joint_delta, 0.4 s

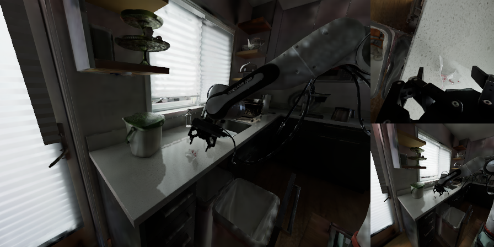R joints 4 6 3 -123 11 143 56, 614 88 104, 23 15 -96, 82 50 28, 84. Camera 138 547 441, 76 -58 -29, -60 -80 2

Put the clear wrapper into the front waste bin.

R500505500510489497511500
